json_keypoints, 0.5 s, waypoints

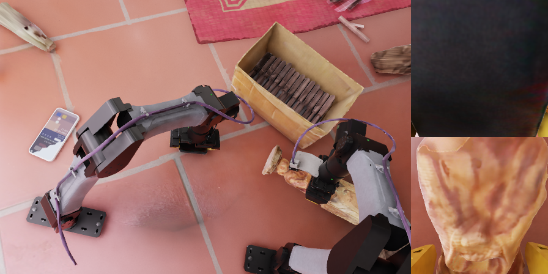R 234 -353 75, -9 -7 -99, 96 -27 -7, 70. L 279 13 25, -9 6 -99, 21 -98 -8, 89. Camera -2 0 857, 35 -2 -93, 21 -97 10
{"right": {"points": [245.1, -345.5, 194.5, 190.7, -341.3, 78.6, 276.7, -365.5, 72.0]}, "left": {"points": [290.1, 5.8, 144.6, 290.0, -40.2, 21.2, 267.4, 65.9, 29.6]}}

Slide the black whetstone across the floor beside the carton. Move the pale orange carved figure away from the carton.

{"right": {"points": [246.2, -412.3, 203.8, 203.7, -423.0, 85.3, 282.2, -432.7, 84.4]}, "left": {"points": [249.6, -34.0, 168.3, 235.3, -80.7, 48.3, 261.7, 13.7, 48.4]}}
